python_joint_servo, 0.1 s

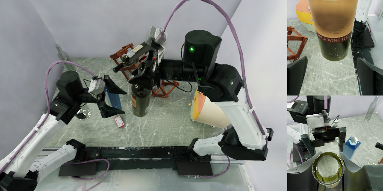R joints 52 80 117 -49 -25 -5, 159 11 503, 22 96 -18, 98 -22 0, 26. L joints -25 53 51 -6 66 8, 158 61 337, -2 -100 -5, -100 2 -2, 85. Camera -126 -3 854, 52 -4 -85, -1 -100 4
right.servo_j([0.903, 1.393, 2.041, -0.855, -0.444, -0.092])
right.gripper.move(0.026)
left.servo_j([-0.437, 0.920, 0.895, -0.112, 1.155, 0.141])
left.gripper.move(0.085)

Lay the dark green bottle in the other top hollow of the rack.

right.gripper.move(0.000)
left.servo_j([-0.523, 0.947, 0.895, -0.064, 1.072, 0.115])
